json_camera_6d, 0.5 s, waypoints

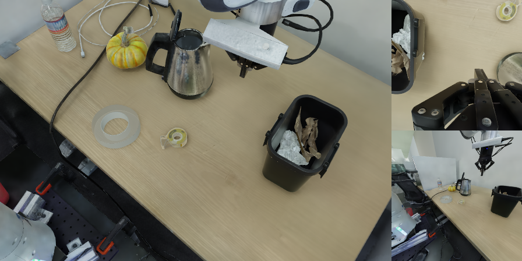R 104 -128 719, -3 49 87, -89 -41 20, 0. Camera 805, 0 -51 -86
{"arm": {"position": [0.104, -0.128, 0.719], "rotation": [-0.451, 0.770, -0.451, -0.892, -0.407, 0.199], "gripper": 0.000}}

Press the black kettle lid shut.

{"arm": {"position": [-0.069, -0.232, 0.753], "rotation": [-0.456, 0.766, -0.453, -0.890, -0.395, 0.228], "gripper": 0.000}}
